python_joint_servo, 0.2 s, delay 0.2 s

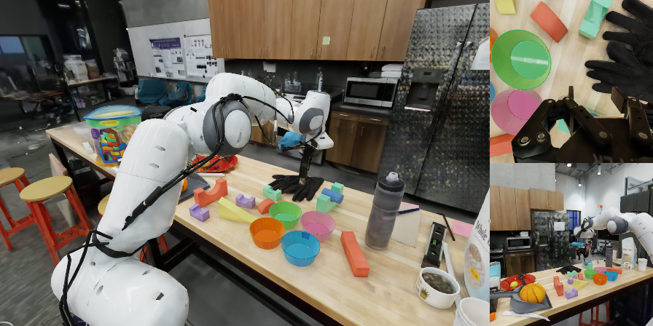R joints 2 36 -19 -77 17 110 64, 708 -118 121, -1 10 -99, 99 11 0, 61. Camera -128 -323 611, 78 44 -44, 47 -88 -4
arm.servo_j([0.040, 0.622, -0.323, -1.350, 0.289, 1.917, 1.123])
arm.gripper.move(0.061)

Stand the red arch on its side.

arm.servo_j([0.096, 0.530, -0.284, -1.471, 0.241, 1.935, 1.012])
